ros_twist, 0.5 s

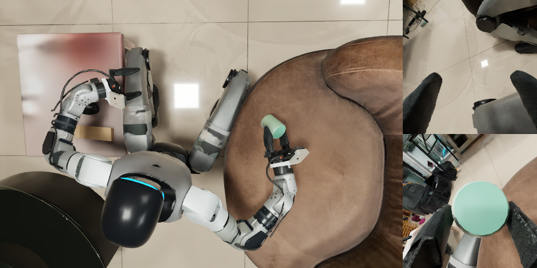R 221 -290 541, 85 45 -27, 20 -75 -63, 51. L 231 159 472, 45 -73 -51, -83 -15 -53, 74. Camera 286 -86 1546, -14 0 -99, 30 -95 -4

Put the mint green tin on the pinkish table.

right_twist: {linear: {x: 0.079, y: 0.269, z: 0.024}, angular: {x: 0.48, y: -0.33, z: 0.77}}
right_gripper: {position: 0.010}
left_twist: {linear: {x: 0.030, y: -0.137, z: 0.137}, angular: {x: -0.69, y: -0.49, z: -0.25}}
left_gripper: {position: 0.074}
